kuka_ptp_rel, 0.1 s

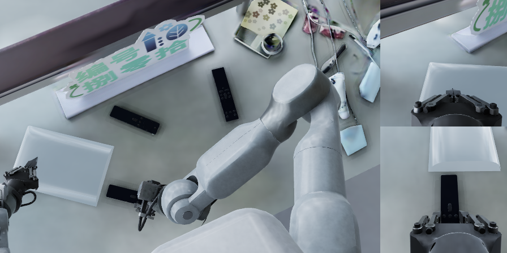R joints 2 59 -86 117 96 -21 51, 288 55 25, 28 36 -89, 79 -62 0, 36. L joints 60 -46 -15 -90 -21 32 27, 505 272 34, 59 -39 -71, -55 -84 0, 0. Camera 106 -24 1330, 23 -10 -97, -42 -91 0

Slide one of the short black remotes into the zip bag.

R: PTP_REL {A1 0.06, A2 0.12, A3 0.08, A4 -0.19, A5 0.11, A6 -0.07, A7 -0.07}
R: GRIP(0.0)
